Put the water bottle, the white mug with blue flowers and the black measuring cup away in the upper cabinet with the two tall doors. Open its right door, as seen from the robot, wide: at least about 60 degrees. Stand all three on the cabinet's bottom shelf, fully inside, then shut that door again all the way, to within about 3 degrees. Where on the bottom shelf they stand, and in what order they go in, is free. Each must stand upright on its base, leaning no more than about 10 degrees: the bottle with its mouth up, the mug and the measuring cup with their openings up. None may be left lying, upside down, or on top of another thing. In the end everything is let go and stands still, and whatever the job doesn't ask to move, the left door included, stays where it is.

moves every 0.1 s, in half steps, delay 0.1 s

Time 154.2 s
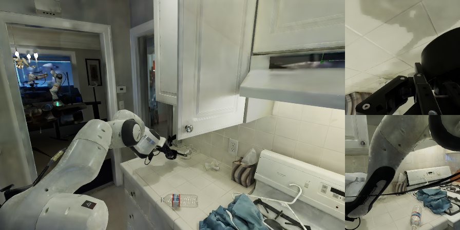C515 R505652532566571525484481597007e443559409

R499382379499504494493
R490406392498506498493
R485404376498506500493
R483404368498506498493
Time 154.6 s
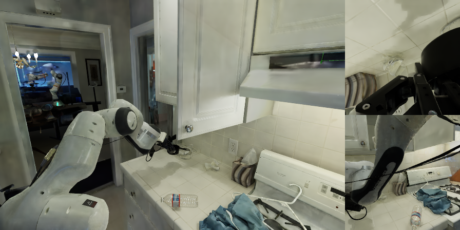C515 R509638524570567525483481597007e440545403

R486394354499506496493
R483420378
R482416374498504500493
R483410368498504500493
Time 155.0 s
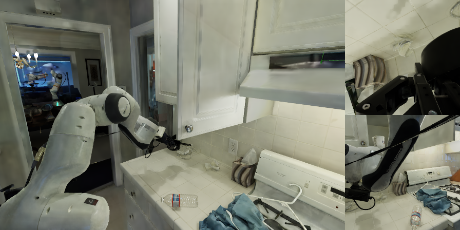C515 R510624512573564525484481597007e437531393

R491396359498506498493
R488418381
R491412378498506500493
R499408377498504500493
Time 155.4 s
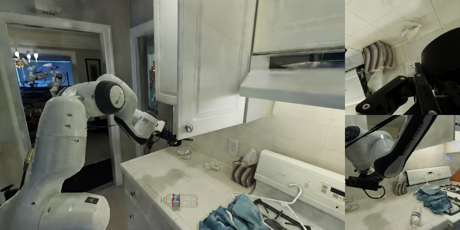C515 R511610500575562524484481597007e437519381

R511396371496502499493
R523386372
R533382374493498503493
R544384380493494505493
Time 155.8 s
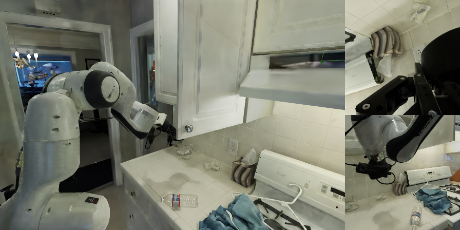C515 R516595488576560524486480597007e438511368

R552388386490494508493
R559392394490492510493
R561396403491492514493
R562398411492490517493
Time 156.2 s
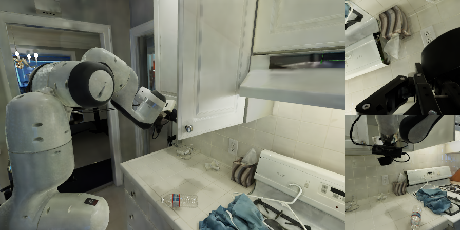C515 R528575475576561523484483597007e440506353

R562398419492490517493
R566396430493488515493
R568396441493488513493
R570408458496488511493
